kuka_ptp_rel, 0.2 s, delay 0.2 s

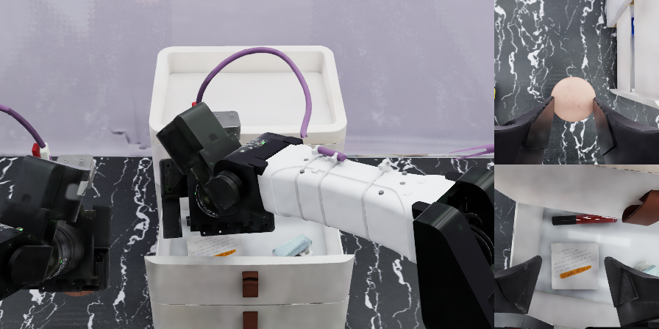R joints 47 121 106 -35 26 30, 412 43 139, 73 11 -68, 13 -99 -2, 90. L joints -22 73 48 -19 -17 -15, 329 214 132, 76 0 -66, 1 -100 0, 53. Camera -241 5 737, 80 -1 -60, 0 -100 1

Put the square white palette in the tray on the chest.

R: PTP_REL {A1 0.04, A2 0.05, A3 -1.81, A4 1.85, A5 0.03, A6 0.04}
R: GRIP(89.6)
L: GRIP(47.4)
